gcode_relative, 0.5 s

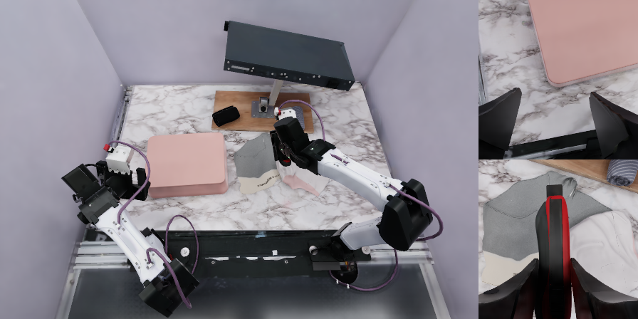R 319 -117 158, 73 12 -67, 22 -97 6, 37. L 191 359 185, 81 -16 -56, -20 -98 -1, 80. Camera -167 40 936, 49 -1 -87, -2 -100 0

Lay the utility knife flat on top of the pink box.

T1 G91 G1 X-4.8 Y70.6 Z-0.7 A0.0 B0.0 C11.0 S0.0
T2 G91 G1 X0.0 Y0.0 Z0.0 A0.0 B0.0 C0.0 S79.4
